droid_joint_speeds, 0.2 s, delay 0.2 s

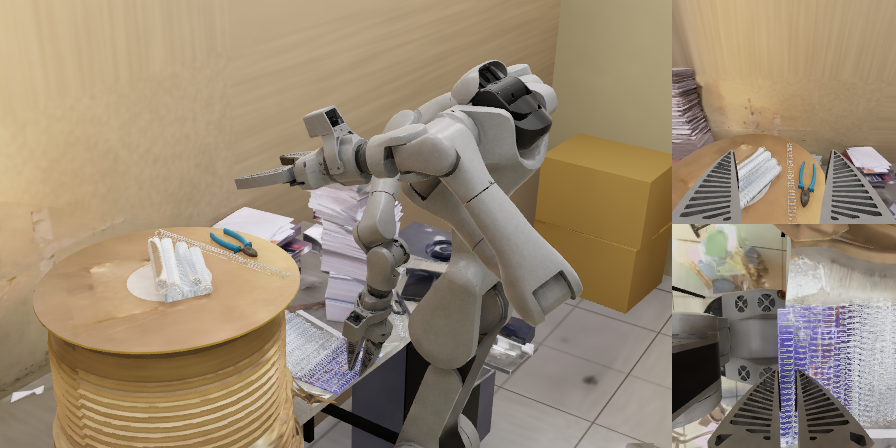R joints -17 -6 -125 -101 96 -56 -47, 274 18 22, 23 0 -97, 97 1 23, 21. L joints 139 8 -138 -167 -140 63 2, 272 337 638, 95 1 -33, 2 -100 2, 119. Camera -740 1489 1255, 53 -73 -43, -81 -59 0

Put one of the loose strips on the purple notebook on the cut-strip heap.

[0.00, 0.00, 0.00, 0.02, -0.03, 0.00, 0.05, 0.87, 0.00, 0.00, 0.00, 0.00, 0.00, 0.00, 0.00, 0.01]
